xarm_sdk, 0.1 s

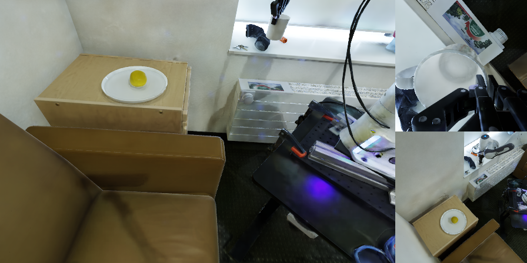R 546 -311 174, -1 -6 -100, -3 100 -6, 6. Camera 110 639 449, 45 -51 -73, -70 -72 7
arm.set_servo_cartesian([546.0, -310.9, 174.3, -176.8, -0.4, -178.3])
arm.set_gripper_position(61)

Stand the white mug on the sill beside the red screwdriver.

arm.set_servo_cartesian([537.8, -356.9, 177.4, -176.8, 0.1, -177.3])
arm.set_gripper_position(0)
